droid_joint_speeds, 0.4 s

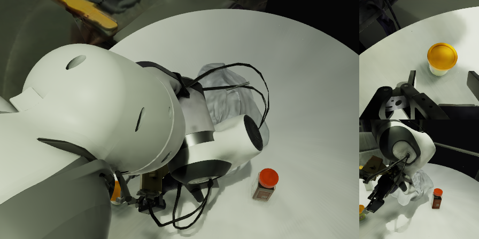R joints -2 29 -2 -124 33 115 22, 407 82 81, -47 52 -72, 76 65 -3, 69. Camera 249 -186 873, 40 33 -85, 63 -78 0

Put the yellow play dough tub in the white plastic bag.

[-0.02, 0.01, 0.01, 0.01, -0.01, -0.01, 0.01, 0.19]
